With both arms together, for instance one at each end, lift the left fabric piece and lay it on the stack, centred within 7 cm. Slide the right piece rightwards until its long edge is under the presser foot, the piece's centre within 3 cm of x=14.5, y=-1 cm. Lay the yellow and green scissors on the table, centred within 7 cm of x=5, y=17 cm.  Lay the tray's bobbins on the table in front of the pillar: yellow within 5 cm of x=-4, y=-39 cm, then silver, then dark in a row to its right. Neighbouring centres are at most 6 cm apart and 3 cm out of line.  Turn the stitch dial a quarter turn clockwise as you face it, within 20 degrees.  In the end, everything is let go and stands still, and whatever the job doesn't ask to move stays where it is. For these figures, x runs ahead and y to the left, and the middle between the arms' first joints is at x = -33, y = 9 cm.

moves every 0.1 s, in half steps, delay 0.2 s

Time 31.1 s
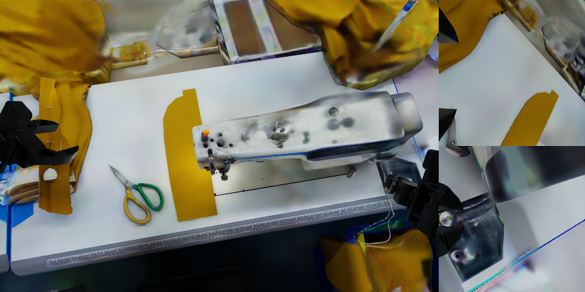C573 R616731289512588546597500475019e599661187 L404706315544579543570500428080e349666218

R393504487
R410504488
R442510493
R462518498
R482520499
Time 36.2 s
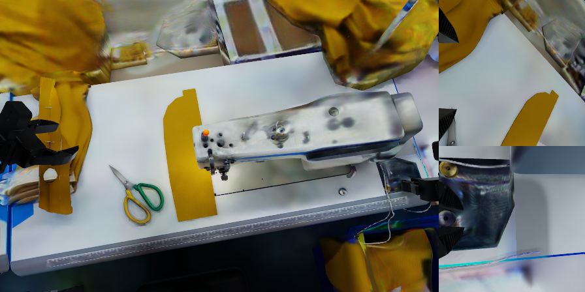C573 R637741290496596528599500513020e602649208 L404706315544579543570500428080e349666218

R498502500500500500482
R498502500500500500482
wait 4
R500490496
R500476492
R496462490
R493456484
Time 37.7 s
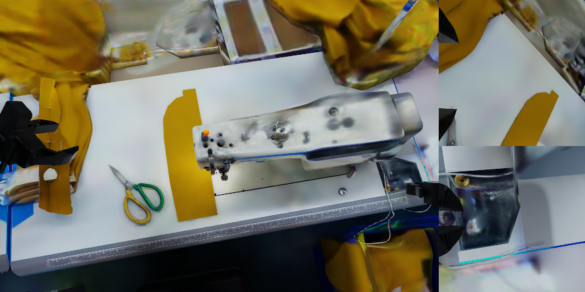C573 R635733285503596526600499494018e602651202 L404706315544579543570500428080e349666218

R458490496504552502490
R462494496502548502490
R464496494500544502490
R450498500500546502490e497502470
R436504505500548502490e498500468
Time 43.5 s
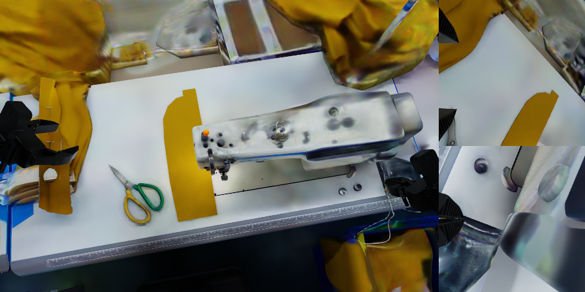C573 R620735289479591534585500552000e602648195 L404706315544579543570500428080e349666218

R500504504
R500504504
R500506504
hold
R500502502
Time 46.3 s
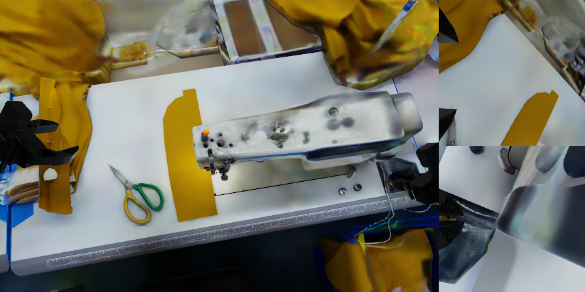C573 R625736293479591535585500552013e602648201 L404706315544579543570500428080e349666218

R504494494
R504494492
R504494494
R506494492
R504496494
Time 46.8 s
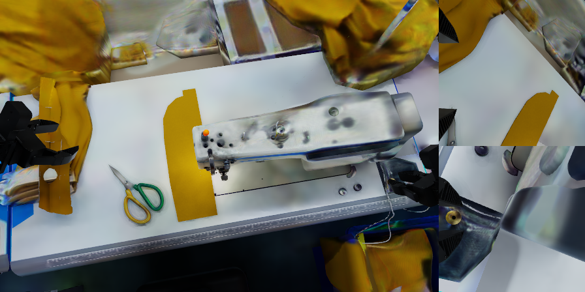C573 R626735291479591535585500552030e602648199 L404706315544579543570500428080e349666218

R502496498
hold
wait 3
R498508504
R494516508502498498500
R494520508
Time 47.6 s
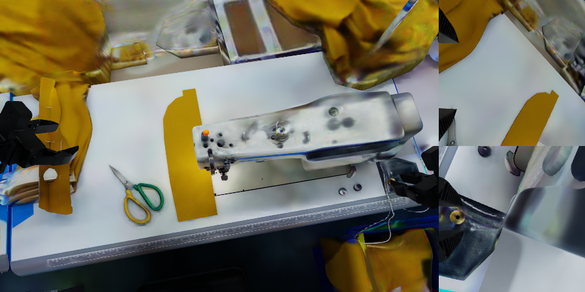C573 R626735291479591535585500552030e602648199 L404706315544579543570500428080e349666218

R494520508
R498518506
R500518504
R500510502500500500470
R500502502500500500470
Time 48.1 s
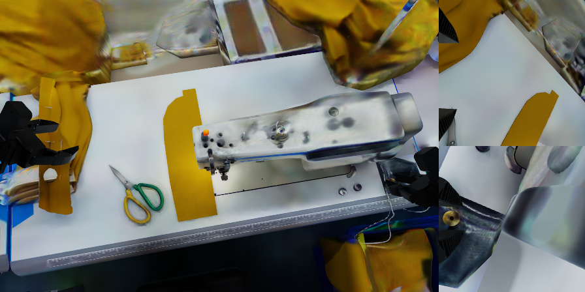C573 R625740292479591535585499553030e602649200 L404706315544579543570500428080e349666218

R500500504500500500479
R500500502500500500481
R500500502500500500481
R500500502500500500481
hold
R500488500
R500476498
R490456498502504500490
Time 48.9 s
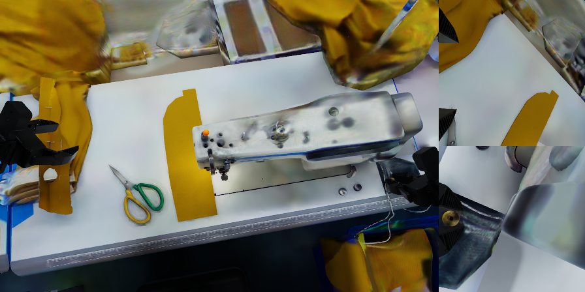C573 R625740292479591535585499553019e602649200 L404706315544579543570500428080e349666218

R478446493502508500490
R442460493502516502490
R412478494500526500490
R382488490500526502490
R370490488502524502490
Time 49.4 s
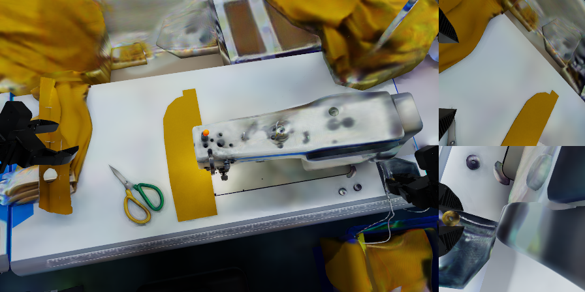C573 R618732290483591537590500543019e601649193 L404706315544579543570500428080e349666218

R375498482502522500490
R379504482502518500490e489566487
R399506487500514502490e490556498
R416504492502512502490
R448512493502508500490
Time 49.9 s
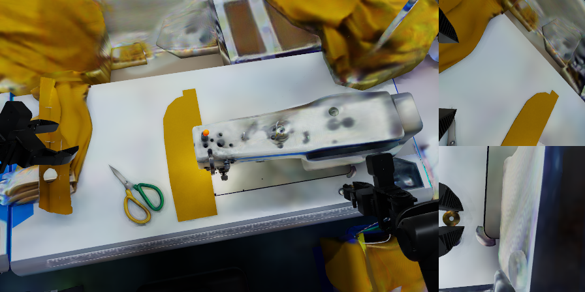C573 R586732285492591540598500520019e599658187 L404706315544579543570500428080e349666218

R466520494
R482522497
R490522498e502492500
R496512498e502490500
R498506496
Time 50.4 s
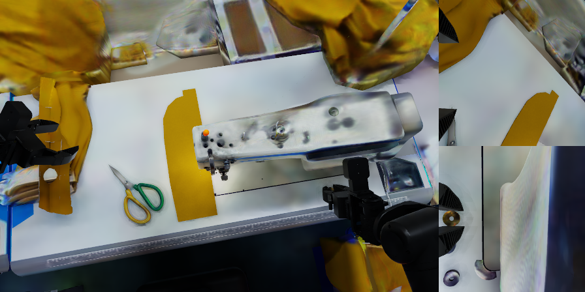C573 R578736284493591541599500516019e598663187 L404706315544579543570500428080e349666218

hold
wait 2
R498500500500500500514
R498500500500502500512
R498484500504500500510
R500470500508498500500
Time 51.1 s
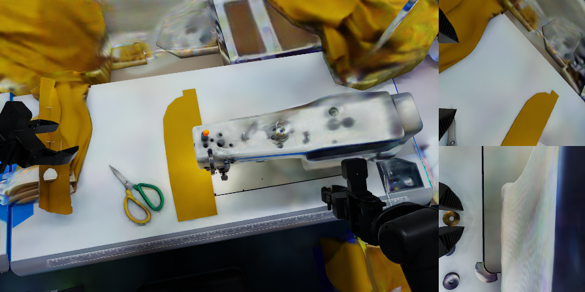C573 R578737284493591541599500516023e598662186 L404706315544579543570500428080e349666218

R514464501516500499500
R524464501522500499500
R550466504538498502510
R576468510552496501510
R586476502554498503514
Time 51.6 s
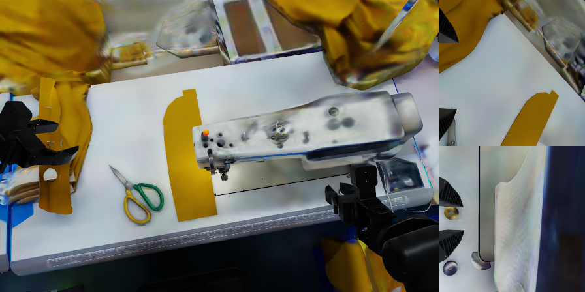C573 R583728286492581558598497518032e593665175 L404706315544579543570500428080e349666218

R584480502554498505510
R566486509546500502509
R539490516540502502505
R514480537548498504500
R508480546556498505500
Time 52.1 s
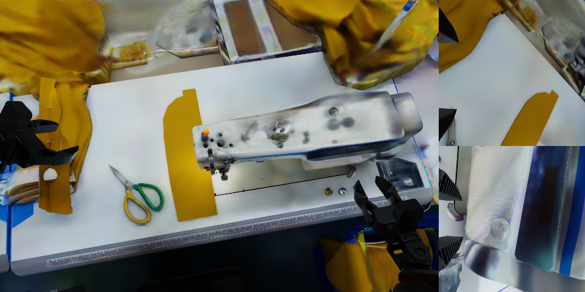C573 R599721289488550586597489520047e579674158 L404706315544579543570500428080e349666218

R502482548552498505500e454606546
R500486546546500504500e457596558
R502486534534500504500
R501496520520500503500
R506498510508502502500
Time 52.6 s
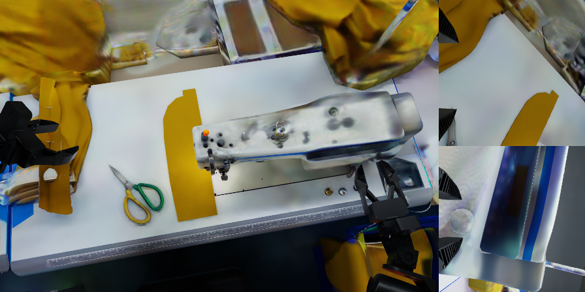C573 R599715300484508598597482517048e570694165 L404706315544579543570500428080e349666218

R504502504
R504500500
R504500500
R504500500
R504500500
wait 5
R500500504
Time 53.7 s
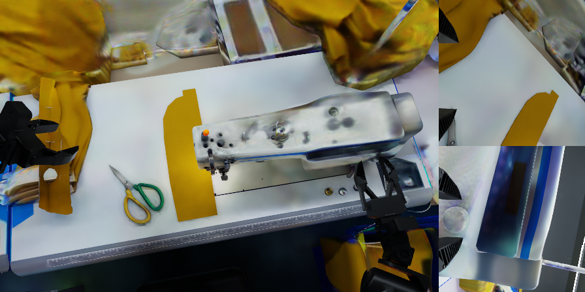C573 R600715302484502599597483516048e569698169 L404706315544579543570500428080e349666218

R502500506
R500500508
R500498510502500500500
R500498510
R498498510
R498498506
R498500506
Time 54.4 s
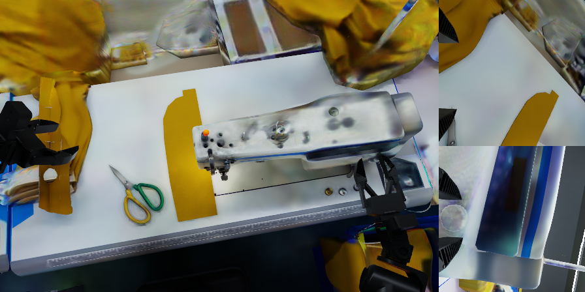C573 R600715304485501599597483515048e569699171 L404706315544579543570500428080e349666218

R498500508
R498500510
R498500508
R498500508
R498500508
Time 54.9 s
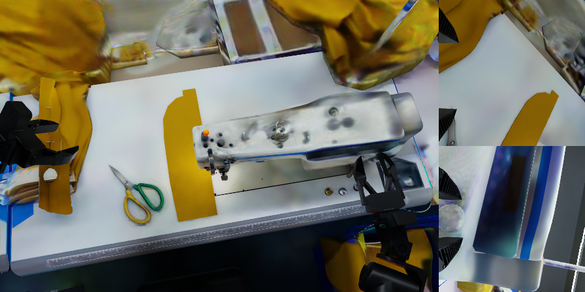C573 R600715306485501599597483515048e569699172 L404706315544579543570500428080e349666218

R500500500
hold
R500500498
hold
R500500496500500500460
R500500494500500500460
R498498496500500500461
R500498498500500500464
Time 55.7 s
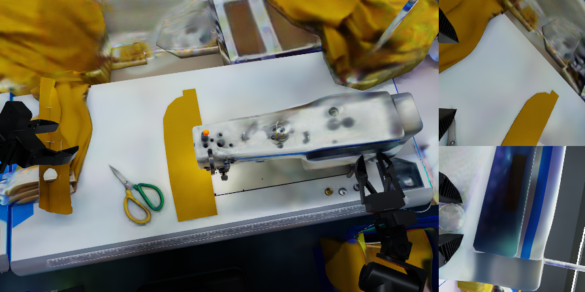C573 R600715305485501599597483515037e569699172 L404706315544579543570500428080e349666218

R500498498500500500464
R500498498500500500464
R500498498497500514490
R500498498495500528490
R498498498491500552490
R498498498489500570490
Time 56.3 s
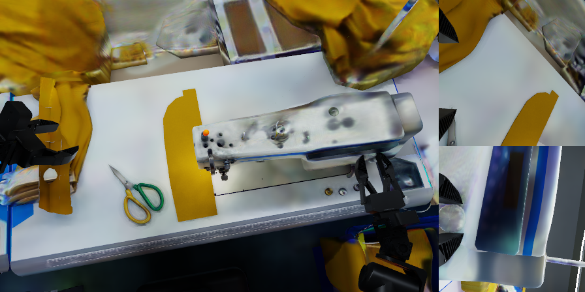C573 R600715305485501599599491515037e569699171 L404706315544579543570500428080e349666218

R498498498486498579490
R498498498486498583490
R498498498486498585490
R498498498486498585490
R498498498486498581490e501510518
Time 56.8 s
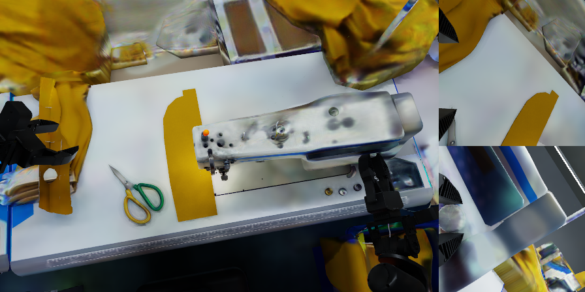C573 R600715305484501599574566511037e570698171 L404706315544579543570500428080e349666218

R498498498488498576490e499514522
R498496498491498562490
R498496500494498550490
R498496500496498532490
R498496500497498518490
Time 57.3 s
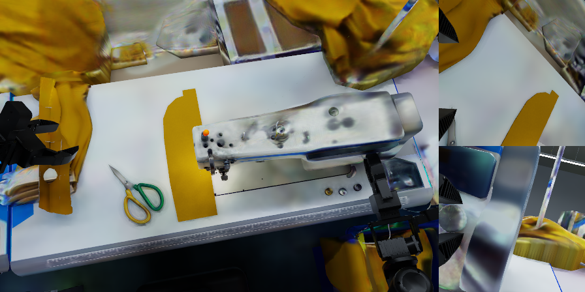C573 R600715305483502599519598501037e571699174 L404706315544579543570500428080e349666218

R498496500500498508490
R498496500
R498496500
R498496500
R498496500
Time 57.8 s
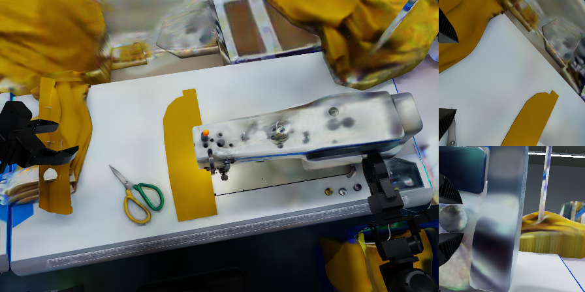C573 R600715305483502598512599500037e572699175 L404706315544579543570500428080e349666218

R498496500
R498496500
R498496500
R498496500500500500514
R498496498500500500511
R501496486502500500509
R503500472
R508504450
R511502434
R513504445
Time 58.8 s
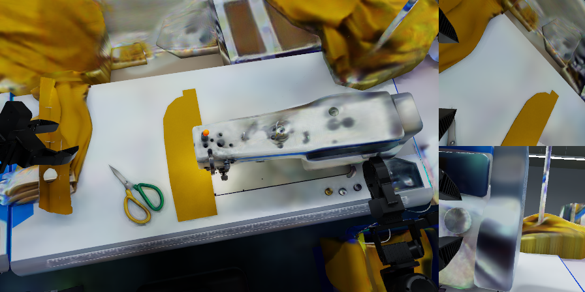C573 R600714301482500598511599502046e571698172 L404706315544579543570500428080e349666218

R508504464
R503500484
R500502494
R498500500
hold
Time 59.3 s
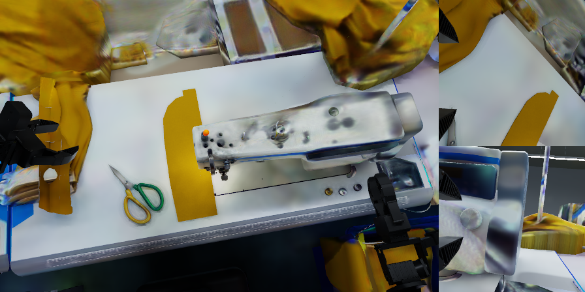C573 R602715291483501598511599501046e569695166 L404706315544579543570500428080e349666218

hold
hold
hold
hold
hold
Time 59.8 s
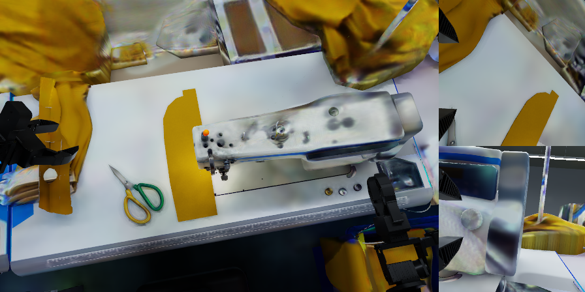C573 R602714291482501598511599501046e569695166 L404706315544579543570500428080e349666218

hold
hold
hold
hold
hold
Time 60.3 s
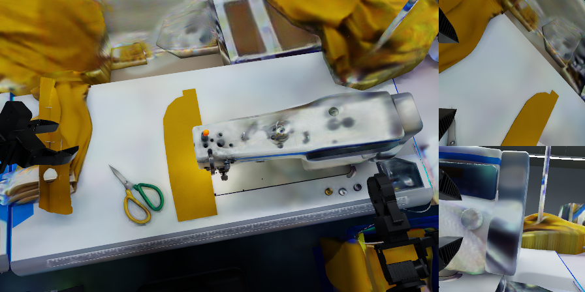C573 R602715291483501598511599501046e569695166 L404706315544579543570500428080e349666218

hold
hold
hold
hold
hold
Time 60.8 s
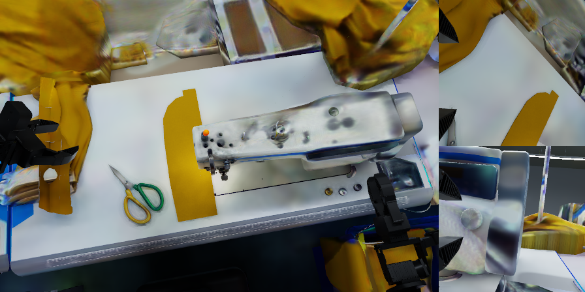C573 R602715291483501598511599501046e569695166 L404706315544579543570500428080e349666218

done
